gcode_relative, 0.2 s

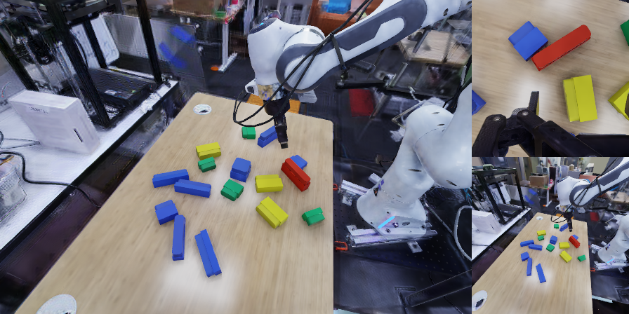R 380 -70 207, -34 1 -94, -11 99 5, 88. Camera 467 513 693, 7 -69 -72, -98 -16 5

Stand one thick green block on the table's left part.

G91 G1 X11.4 Y-19.4 Z-12.3 A-0.5 B1.2 C0.4 S87.6
